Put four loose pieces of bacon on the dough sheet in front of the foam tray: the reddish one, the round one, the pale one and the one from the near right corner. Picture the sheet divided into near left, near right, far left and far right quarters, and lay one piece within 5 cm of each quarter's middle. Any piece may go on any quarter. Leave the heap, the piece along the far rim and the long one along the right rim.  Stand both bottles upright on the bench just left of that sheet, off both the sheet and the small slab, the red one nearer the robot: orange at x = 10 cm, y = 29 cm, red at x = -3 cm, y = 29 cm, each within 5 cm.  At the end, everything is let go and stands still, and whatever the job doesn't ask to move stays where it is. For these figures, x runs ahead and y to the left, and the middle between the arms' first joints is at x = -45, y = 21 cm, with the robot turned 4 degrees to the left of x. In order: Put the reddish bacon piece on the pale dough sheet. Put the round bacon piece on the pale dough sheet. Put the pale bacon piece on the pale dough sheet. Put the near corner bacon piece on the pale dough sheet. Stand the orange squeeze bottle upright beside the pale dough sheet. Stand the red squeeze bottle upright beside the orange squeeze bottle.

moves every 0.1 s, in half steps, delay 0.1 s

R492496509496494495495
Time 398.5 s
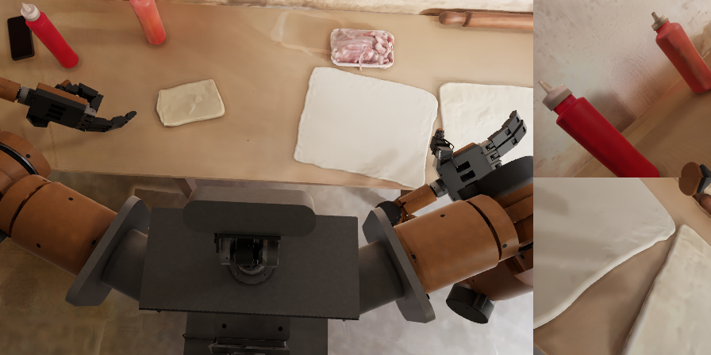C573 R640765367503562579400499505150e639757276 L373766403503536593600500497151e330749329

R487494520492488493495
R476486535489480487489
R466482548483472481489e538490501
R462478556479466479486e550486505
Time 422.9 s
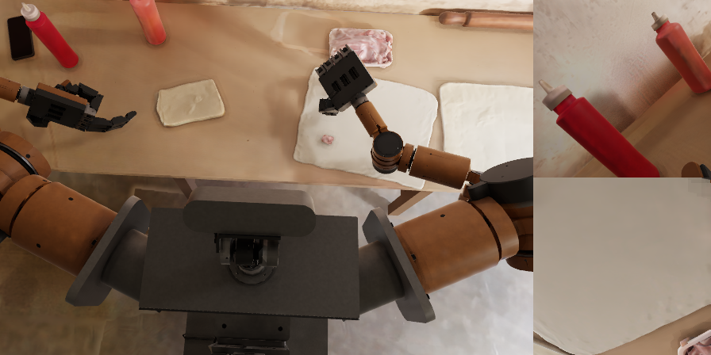C573 R559787418530594518489522403046e644751326 L373766403503536593600500497151e330749329

R502486501
R505470503
R512450511
R521436521
R544460545499508497500
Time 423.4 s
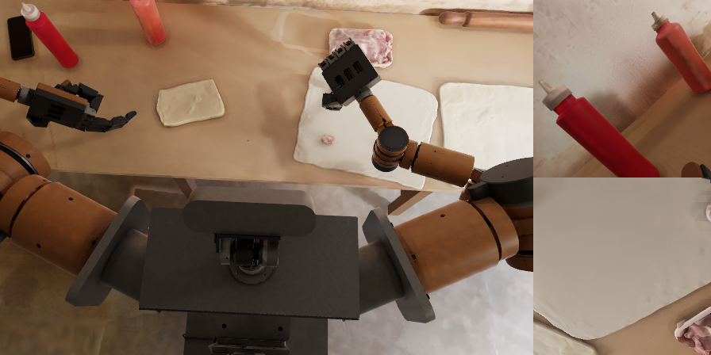C573 R562779419530594518489522403045e645750328 L373766403503536593600500497151e330749329

R567488565499514493500
R575500572499514493500
R576506573499514493500
R570508564499512493500
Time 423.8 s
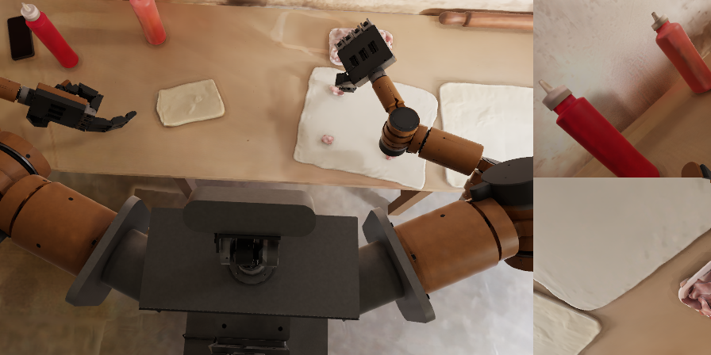C573 R576777433536592514481522404045e648747333 L373766403503536593600500497151e330749329

R562508558498510495500
R542504540500508496500
R527502526501506498500
R514502512
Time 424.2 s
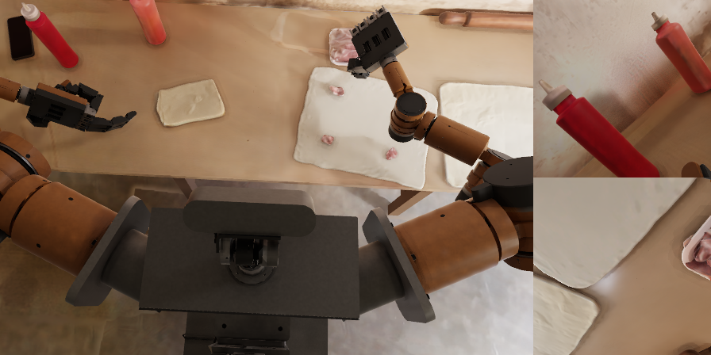C573 R587778443540591511475522406046e649744336 L373766403503536593600500497151e330749329

R506500506
hold
hold
hold
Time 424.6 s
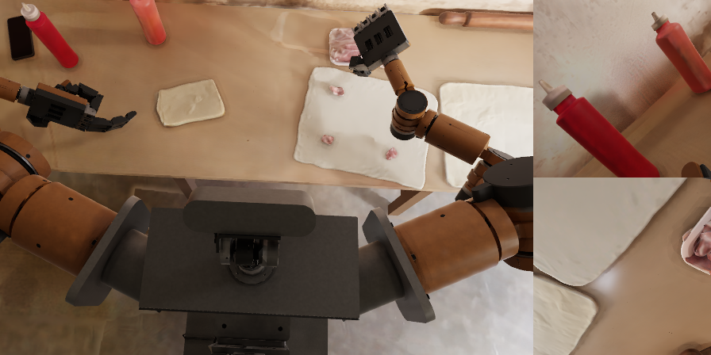C573 R588778445540591510475522406046e649743337 L373766403503536593600500497151e330749329

hold
R511506509501504494500
R522510517499508490500
R528516523498510487500
R533522528500514484500
R520528518500508491500
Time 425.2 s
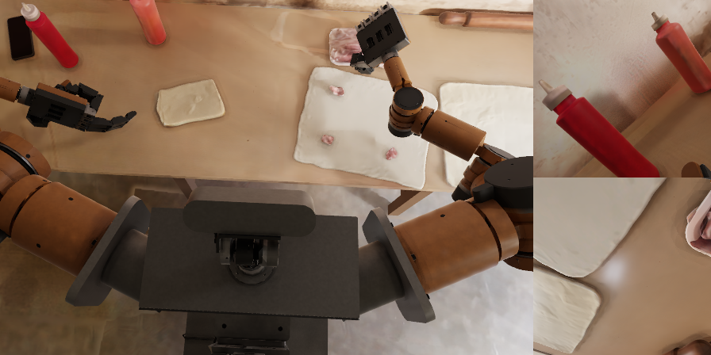C573 R594781449548587507470524408046e647743339 L373766403503536593600500497151e330749329

R505530507
R503526502
R500520500
R500514500500500500493
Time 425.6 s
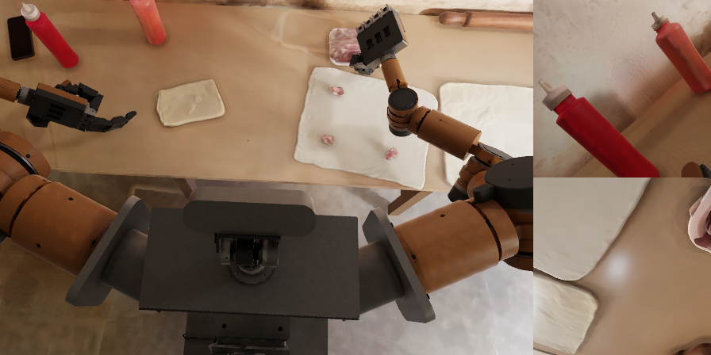C573 R596787451550586506469525408046e644743340 L373766403503536593600500497151e330749329

R503510499500500500493
R503508502496502500492
R503508502492504502493
R503508504489504512493
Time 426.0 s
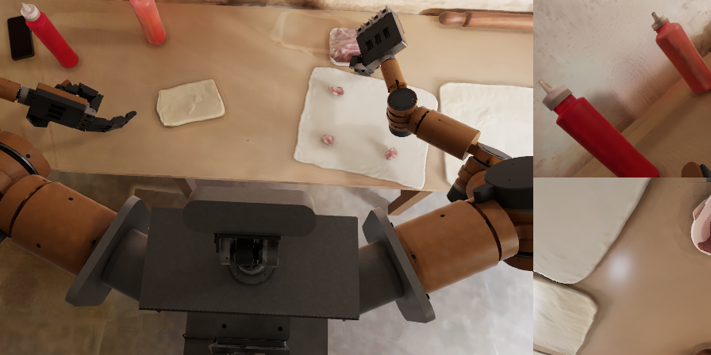C573 R596789451550586504468523408030e644744340 L373766403503536593600500497151e330749329

R504510505488502518493
R503506502494500515486
R504502497500500509488
hold
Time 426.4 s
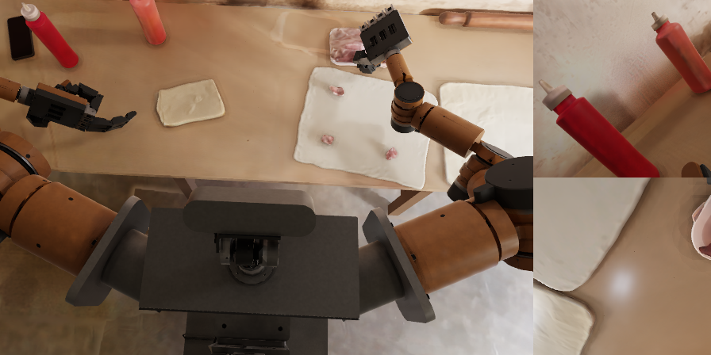C573 R597790451541591498465514407012e645743340 L373766403503536593600500497151e330749329

hold
R500488500
R500474500
R498462495
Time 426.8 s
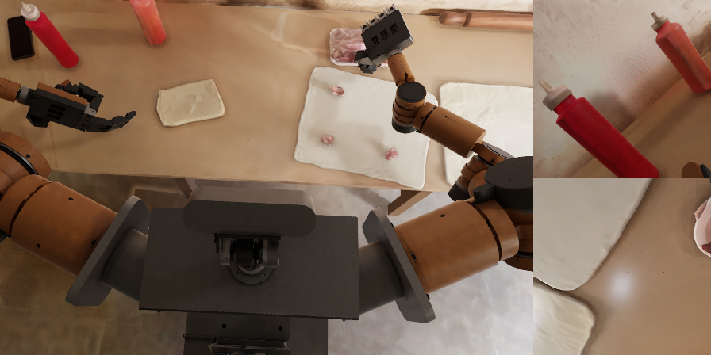C573 R597789451540592498465513407012e646743340 L373766403503536593600500497151e330749329

R501454487
R503464483
R502476480
R501490487
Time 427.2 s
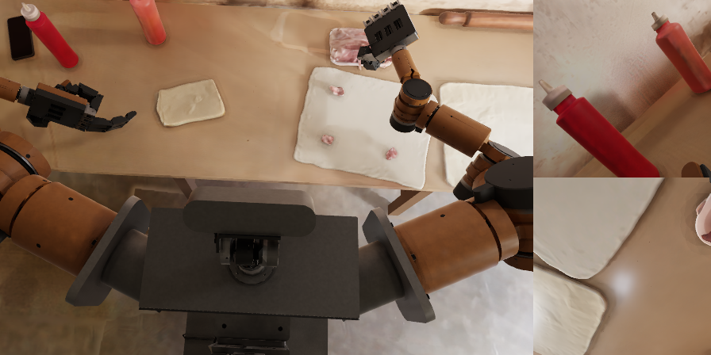C573 R597781448540592498465513407012e649742340 L373766403503536593600500497151e330749329

hold
hold
hold
R506498485500496500500
R509498471500492500500
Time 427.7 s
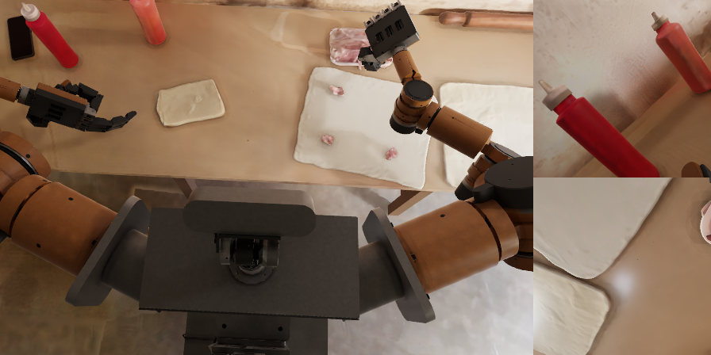C573 R597780446540592498465513407012e651741338 L373766403503536593600500497151e330749329

R517500445500486500500
R524498424500480500500
R533498408500476500500
R535498400500474500500
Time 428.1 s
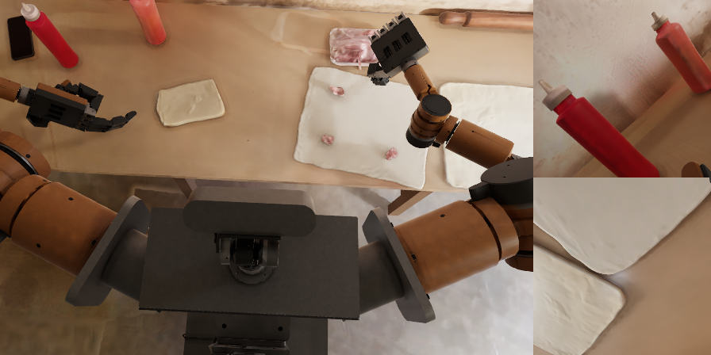C573 R601779433539592504477514404012e664740329 L373766403503536593600500497151e330749329

R536504403499474497500
R533508408499474497500
R526524430500484500500
R521542450
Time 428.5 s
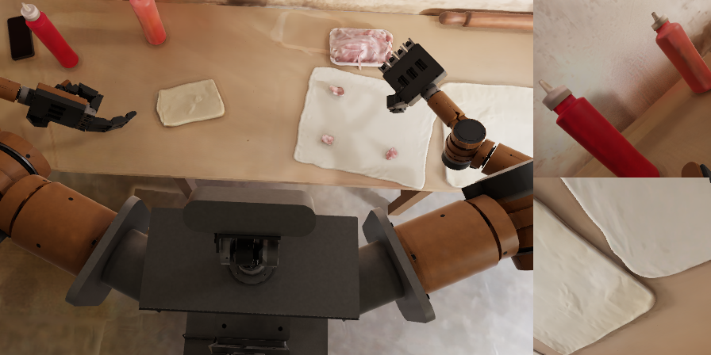C573 R607780414538592512497514401012e679736311 L373766403503536593600500497151e330749329

R511544472e486526451
R505538487e481524469
R503530495
R502522497
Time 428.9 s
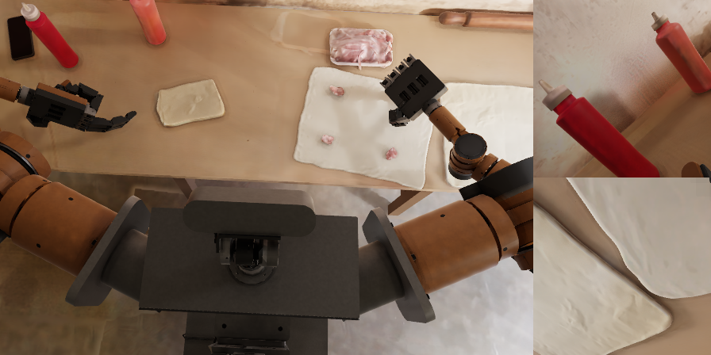C573 R609788408538592512497514401012e677740300 L373766403503536593600500497151e330749329

R503506495498500499521
R504492493498500499521
R503488490500498500519e510492494
R504486489500500500513e509492489
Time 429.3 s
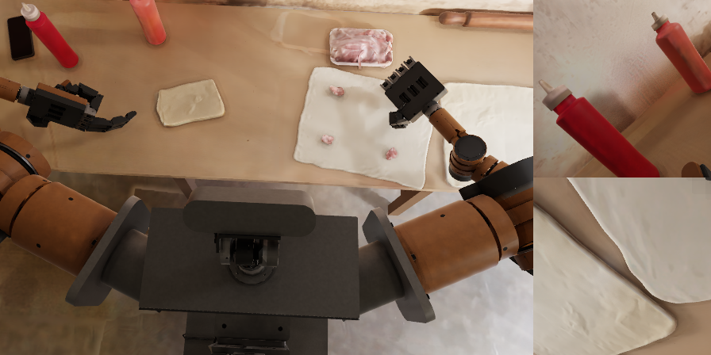C573 R610789407538592511498513401037e677741299 L373766403503536593600500497151e330749329

R502492492
hold
hold
hold
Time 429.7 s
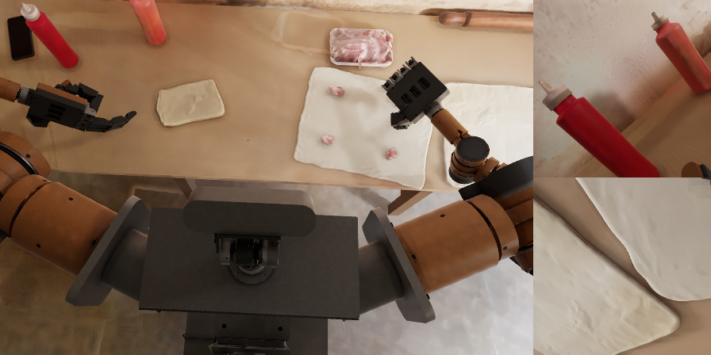C573 R610787406538592511497513401046e678739298 L373766403503536593600500497151e330749329

hold
R500486500
R500470500
R501444503
R500426504
R501420507500498500511
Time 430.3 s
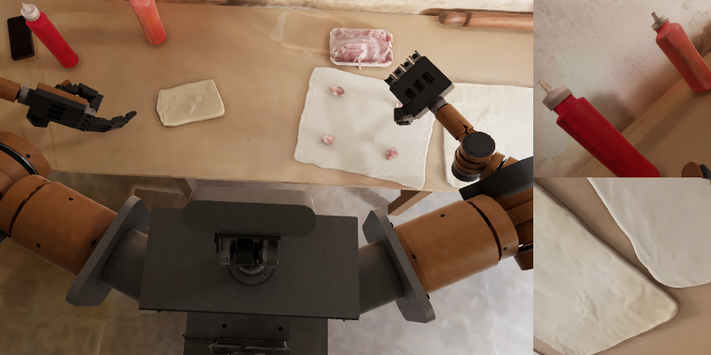C573 R610778406538592511497513401046e683732304 L373766403503536593600500497151e330749329

R500418512500498500511
R500440512503500499506
R501460507
R501480503e510472515
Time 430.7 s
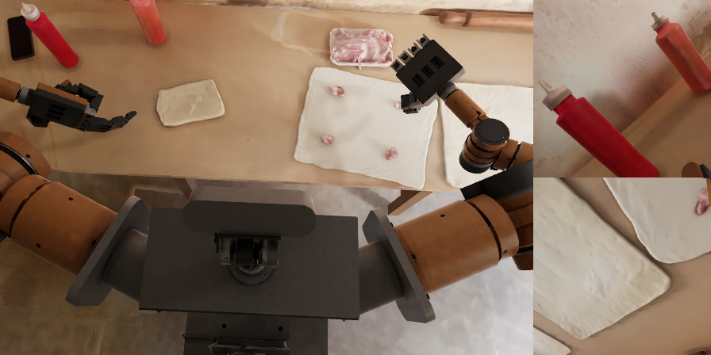C573 R610764408538592511497513401060e689721312 L373766403503536593600500497151e330749329

R501494503e507482508
hold
hold
hold
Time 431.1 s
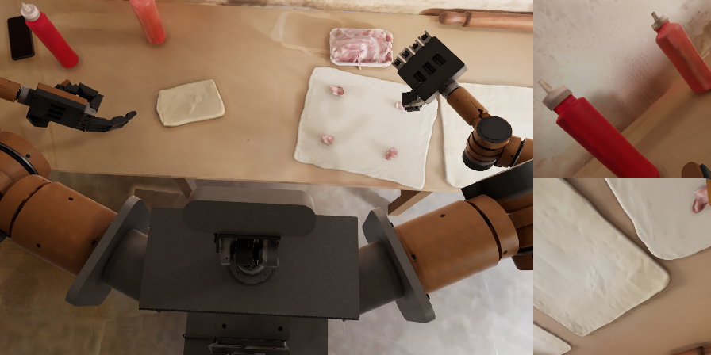C573 R610762408538592512497514401061e690718314 L373766403503536593600500497151e330749329

L503484502502498501500
L504468505502496501500
L524460527507494499494e482482511
L543460547511492501494e480478516
L558478560510490503495
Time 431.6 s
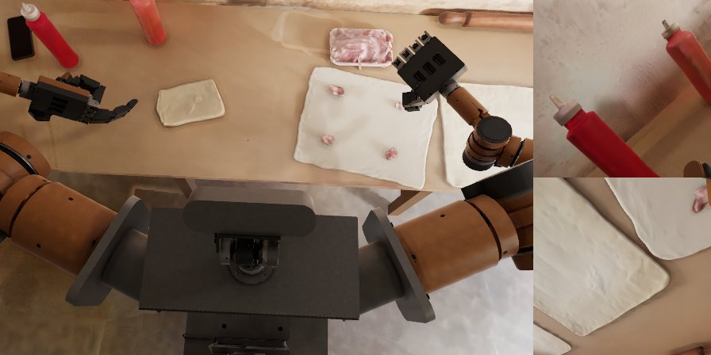C573 R610762408538592512497514401061e690718314 L376759408499533594600500501146e329747332

L571492574513490501500
L576500577513490501500
L574504576513488501500
L574504576513488501492
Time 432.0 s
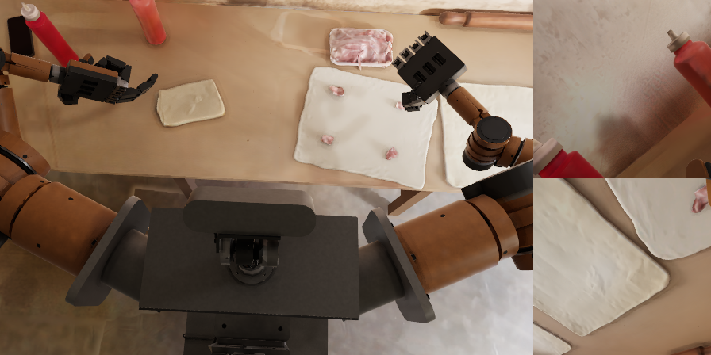C573 R610762408538592512497514401061e690718314 L391758424490524597599501510141e335747339

L574506576512488500492
L569500569509488500500
L563496560509490500500
L545492543507492499495
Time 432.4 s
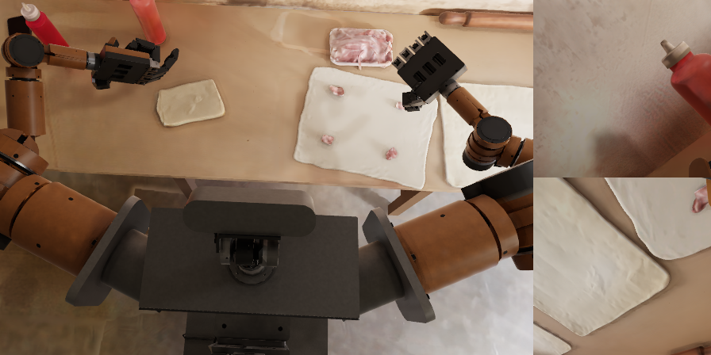C573 R610762408538592512497514401061e690718314 L406759440480516597598501520133e346749345

L532492529503494499500
L515496515
L503498504
hold
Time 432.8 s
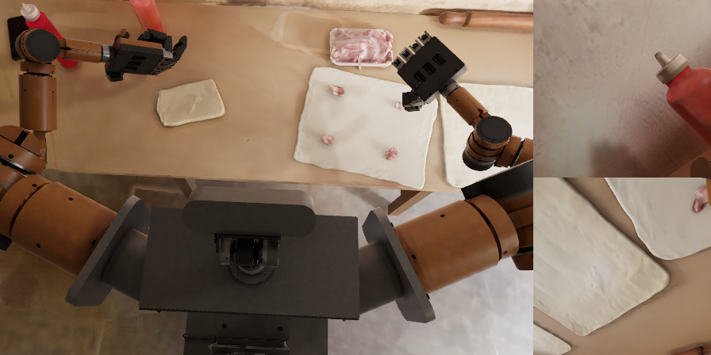C573 R610762408538592512497514401061e690718314 L411758445477514596597500523127e351748349

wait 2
L498500520
L495500538
L493498558499500502494
L490498575499500502494
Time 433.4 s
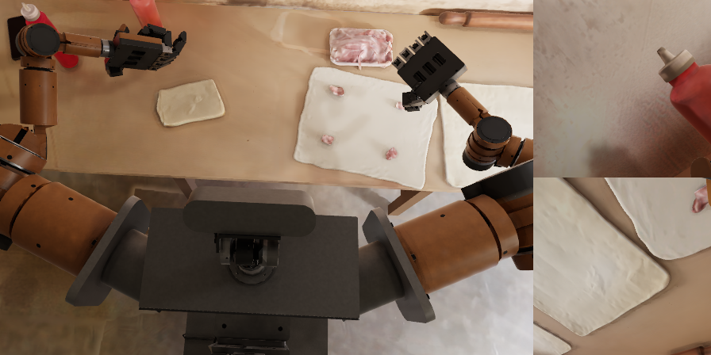C573 R610762408538592512497514401061e690718314 L411758451477514596597500523125e352746352

L493496565500500500488
L498496549498498499489
L499498543500498500484
L502498538501500498484
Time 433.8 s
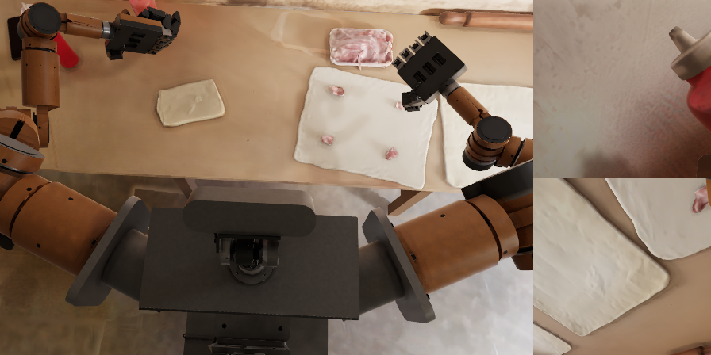C573 R610762408538592512497514401061e690718314 L409758464477514596597501524102e356740361

L506498522500500500475
L508498507500500500476
L508498502500500500478
L506500501500500500481
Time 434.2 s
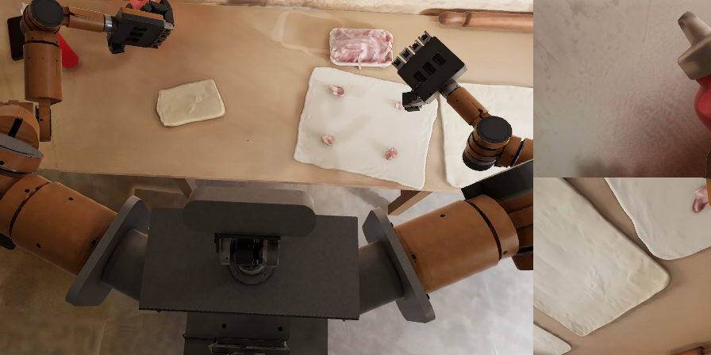C573 R610762408538592512497514401061e690718314 L410758468476514596597501524062e358737364

L503500502500500500488
L500500500500500500493
hold
hold
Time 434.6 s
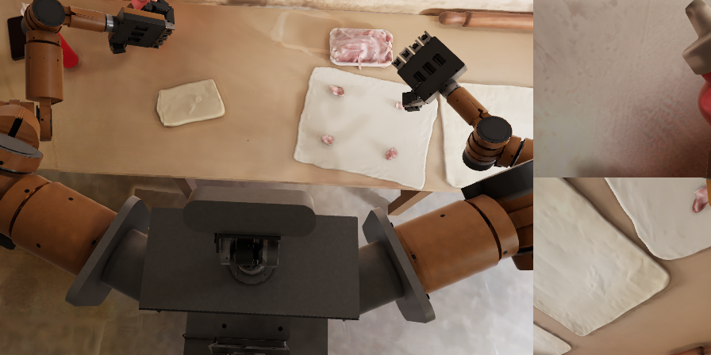C573 R610762408538592512497514401061e690718314 L411758468477514596597500524041e358737364

hold
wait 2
L500486500
L500474500
L502458501
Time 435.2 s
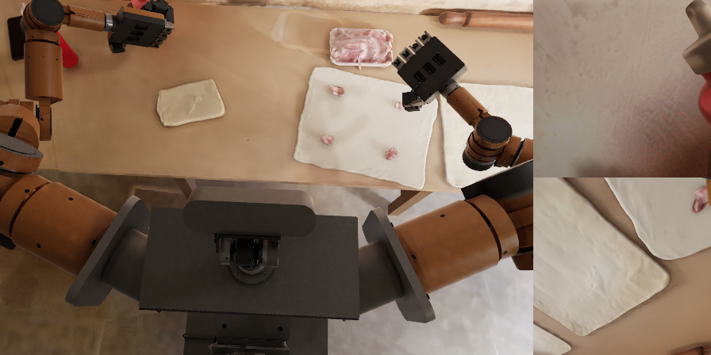C573 R610762408538592512497514401061e690718314 L411756468477514596597501524042e358737364

L502446501
L499454502
L499464502
L500482500
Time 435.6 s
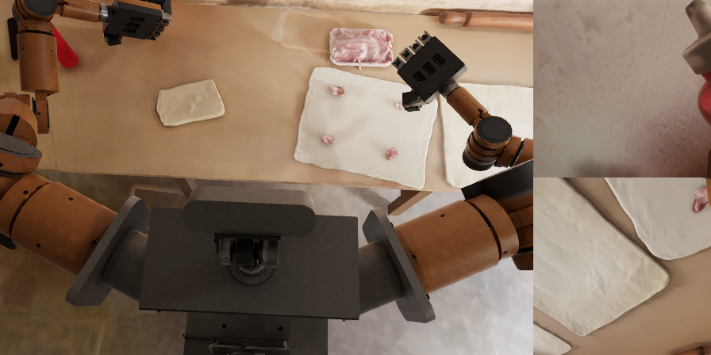C573 R610762408538592512497514401061e690718314 L411747468477514596597501524042e358733367

L499494502
hold
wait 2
L518500492
L534500485500504500500
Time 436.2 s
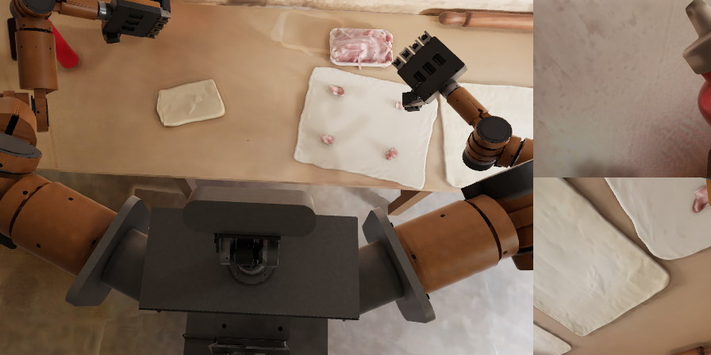C573 R610762408538592512497514401061e690718314 L412745468476514596597500524042e358733368

L562500471500508500500
L586500461499508497500
L599500455499508497500
L605500451500510500500
